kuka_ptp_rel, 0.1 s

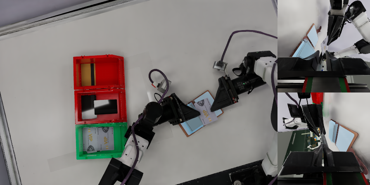R joints -11 134 81 -87 -69 -51, 285 -204 74, -11 97 -23, 1 -23 -97, 0. L joints -43 127 63 43 40 -75, 284 -137 68, 9 -95 -28, 2 -28 96, 26. Camera 294 66 1162, 10 -3 -99, -27 -96 0

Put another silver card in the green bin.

R: GRIP(0.0)
L: PTP_REL {A1 -0.21, A2 0.38, A3 0.48, A4 -0.07, A5 -0.20, A6 -0.10}
L: GRIP(26.5)
